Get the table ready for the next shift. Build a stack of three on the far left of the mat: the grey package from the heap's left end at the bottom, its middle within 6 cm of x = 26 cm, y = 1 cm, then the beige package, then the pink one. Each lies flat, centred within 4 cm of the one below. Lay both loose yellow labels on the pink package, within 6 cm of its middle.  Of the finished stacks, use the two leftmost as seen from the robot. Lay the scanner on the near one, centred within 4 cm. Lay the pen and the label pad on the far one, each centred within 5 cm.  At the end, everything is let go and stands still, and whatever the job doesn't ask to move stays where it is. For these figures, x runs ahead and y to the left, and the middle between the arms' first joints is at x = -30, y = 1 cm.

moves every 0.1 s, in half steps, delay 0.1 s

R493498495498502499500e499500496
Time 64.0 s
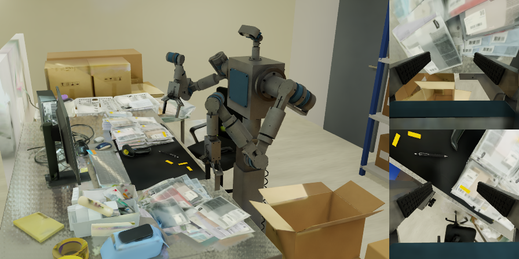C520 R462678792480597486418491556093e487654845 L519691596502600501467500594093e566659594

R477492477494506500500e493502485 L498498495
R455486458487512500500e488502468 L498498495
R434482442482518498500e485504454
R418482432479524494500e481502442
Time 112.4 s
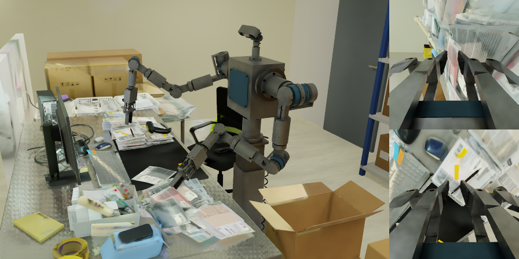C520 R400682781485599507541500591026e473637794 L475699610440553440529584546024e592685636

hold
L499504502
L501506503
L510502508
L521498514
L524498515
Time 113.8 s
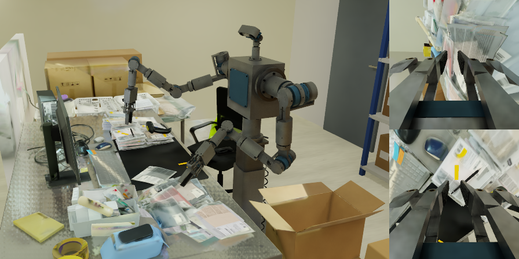C520 R400682781485599507541500591026e473637794 L485697617440553440528584547024e598686639

L500472494
L512482496
L524496498
L529500498e532504512
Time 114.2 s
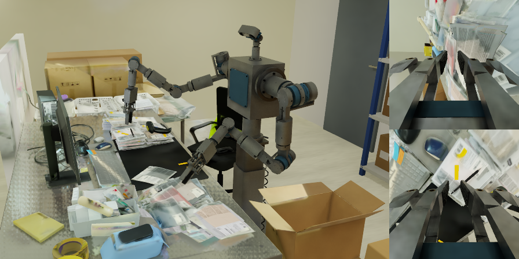C520 R400682781485599507541500591026e473637794 L487694617440554440529584547024e599686640

L529500498e533504514
L522502499
L533484497490500511500
L550466497477502522500
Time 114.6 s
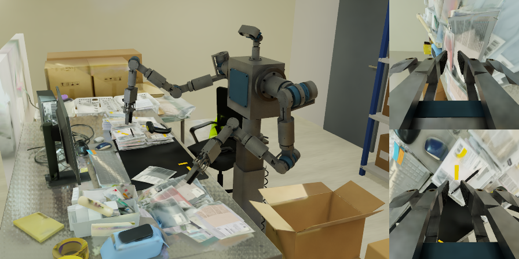C520 R400682781485599507541500591026e473637794 L493693616440552439527585546024e606687641

L558464498473504522500e612496483
L558464498475504523500e615488493
L560466498475502523500
L556462497472502524500
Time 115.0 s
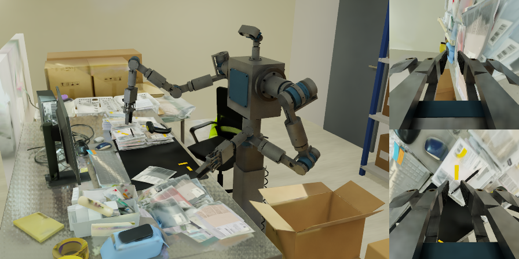C520 R400682781485599507541500591026e473637794 L505685615431528433511595529024e626686636

L532480499485502512500e553486489
L509496499e527494514
hold
hold
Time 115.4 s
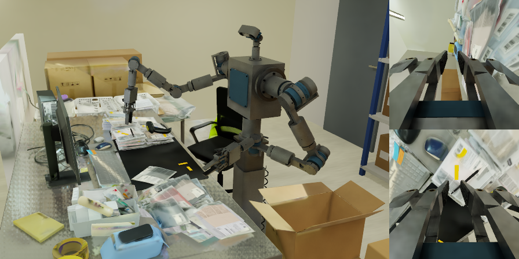C520 R400682781485599507541500591026e473637794 L511682615429517432504598520024e636683631

hold
L494522504500508500500e509494476
L488576509505522498500e528480423
L496616505508530495500e538466390
L504596499506524494500e529466408
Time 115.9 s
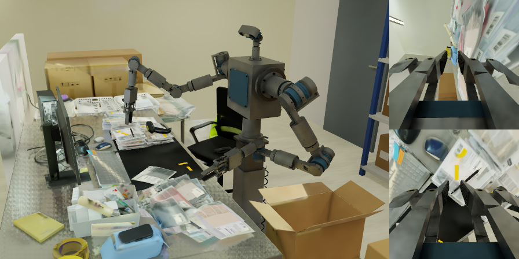C520 R400682781485599507541500591026e473637794 L509692616422519440506597523024e639681623

L505540498502510494500e510484461
L501506498
hold
hold
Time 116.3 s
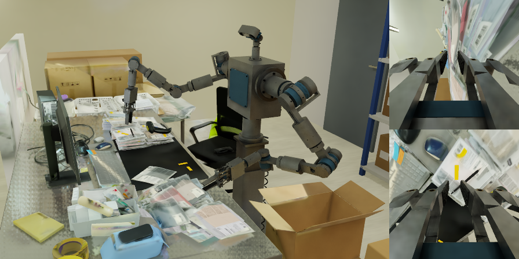C520 R400682781485599507541500591026e473637794 L510701615419522446510596524024e641678613

hold
L484504492e488504498
L451512476e467510492
L446510474e462510493
L475502487e482504496
L494500498
